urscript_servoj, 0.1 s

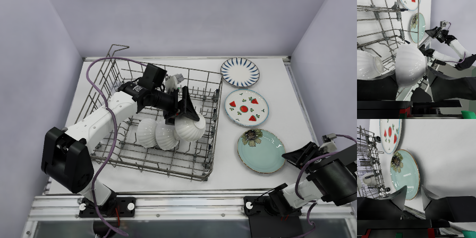R joints -67 85 35 -46 -55 -39, 176 -399 48, 72 37 -59, -20 -70 -69, 42. L joints -31 93 77 -36 43 -40, 255 1 215, 3 -82 -58, -12 -57 81, 64. Camera -111 44 856, 50 0 -87, -1 -100 0
servoj([-1.1734, 1.4894, 0.6164, -0.8004, -0.9533, -0.6888]) # right
rq_move(135) # right
servoj([-0.5363, 1.6168, 1.3362, -0.6351, 0.7473, -0.6969]) # left
rq_move(70) # left

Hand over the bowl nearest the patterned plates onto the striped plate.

servoj([-0.6291, 1.6275, 1.4524, -0.7367, 0.5712, -0.5459]) # left
rq_move(138) # left
